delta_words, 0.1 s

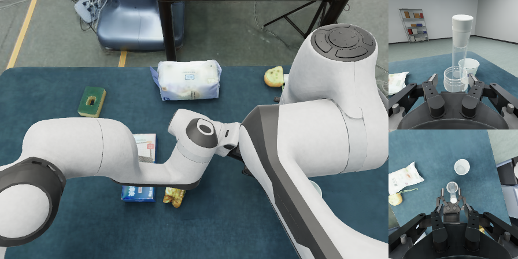R 203 570 214, 11 99 0, -31 3 -95, 46. L 234 763 219, 91 29 -29, -31 4 -95, 66. Camera 868, -1 92 39, 100 1 0

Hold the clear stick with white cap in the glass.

R left 10 down 32 away 2 tipnear 1 tipright 8 close 1 L left 18 up 40 near 6 tipnear 1 tipright 7 close 16
